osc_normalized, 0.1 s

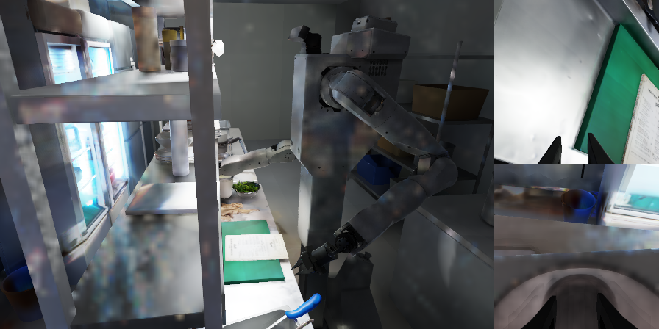R 680 -435 121, 89 -2 -45, 3 -99 10, 30. L 218 398 138, 73 -20 -65, 35 -71 61, 19. Camera 472 1241 856, -9 -94 -34, -100 10 0

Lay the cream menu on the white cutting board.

[0.018, 0.004, 0.028, -0.012, -0.049, 0.002, -0.56, -0.020, -0.078, -0.020, -0.047, -0.038, 0.008, 0.57]
